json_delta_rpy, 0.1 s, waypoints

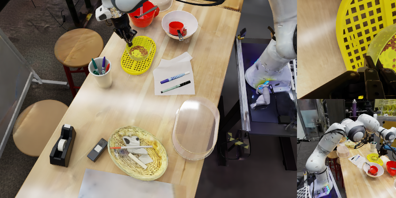R 649 -57 48, -25 16 -96, -82 49 30, 3. Camera 521 647 872, 2 -45 -89, -100 -7 1

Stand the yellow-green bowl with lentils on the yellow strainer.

{"arm": {"position": {"x": 1.8, "y": -1.2, "z": 1.0}, "rotation": {"roll": -0.5, "pitch": 0.1, "yaw": 1.2}, "grip": 0.00}}
